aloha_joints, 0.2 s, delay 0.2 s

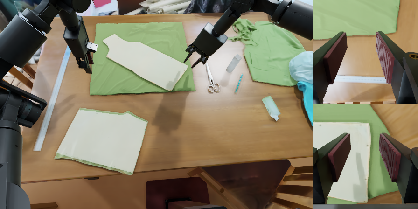R joints -1 82 10 -26 97 68 75, 626 -13 65, 16 23 -96, -56 -78 -28, 37. L joints 27 54 -60 -72 -60 107 54, 577 437 123, 7 6 -100, -99 8 -7, 38. Camera 74 215 755, 44 -7 -90, -7 -100 4
[0.476, 0.942, -1.044, -1.253, -1.044, 1.876, 0.938, 0.44, -0.014, 1.423, 0.181, -0.452, 1.702, 1.179, 1.303, 0.44]

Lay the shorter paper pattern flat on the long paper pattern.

[0.668, 0.940, -1.170, -1.387, -1.054, 1.882, 0.728, 0.47, -0.014, 1.423, 0.181, -0.452, 1.702, 1.179, 1.303, 0.46]
